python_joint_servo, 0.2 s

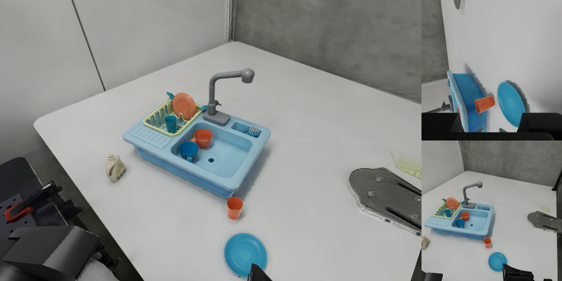R joints -60 162 126 -44 -61 13, 375 -347 90, 79 36 -49, -46 -17 -87, 22. Camera 214 -394 568, 53 51 -68, 70 -72 0
arm.servo_j([-1.048, 2.831, 2.204, -0.775, -1.057, 0.225])
arm.gripper.move(0.022)

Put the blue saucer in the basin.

arm.servo_j([-1.061, 2.912, 2.262, -0.744, -1.071, 0.239])
arm.gripper.move(0.021)
